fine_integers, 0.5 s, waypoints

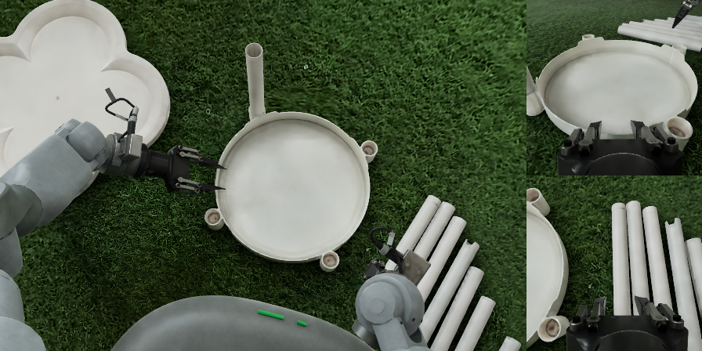R 347 -161 73, 35 -10 -93, -29 -96 0, 42. L 434 214 36, 23 -79 -56, -96 -28 0, 41. Camera 120 20 1244, 27 9 -96, 31 -95 0
34743,-16056,7254,30034,-4372,5678,4185,43384,21399,3599,18964,-14197,10028,4124

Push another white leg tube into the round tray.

34596,-15846,1742,30040,-4243,5647,4050,43385,21399,3600,18965,-14175,10015,4198
